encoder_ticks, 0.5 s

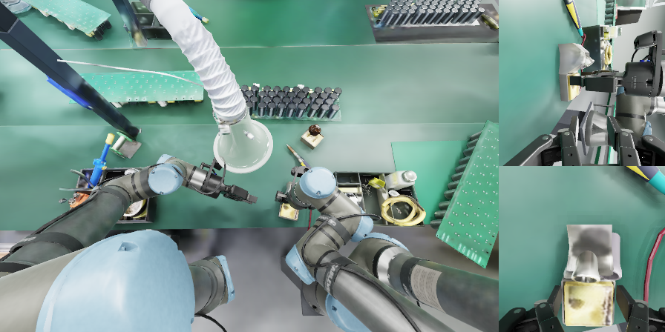R joints -46 -78 -151 -41 92 58, 284 -156 35, 0 0 -100, -25 -97 0, 72. L joints -71 -98 -135 -98 42 67, 287 -4 113, -29 -91 -31, -10 -29 95, 41. Camera 164 3 807, 34 0 -94, -1 -100 0
1519,1161,334,1577,3092,2705,72,1239,933,510,937,2524,2811,41

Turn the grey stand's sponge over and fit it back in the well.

1519,1149,329,1594,3092,2705,71,1239,933,510,937,2524,2811,41
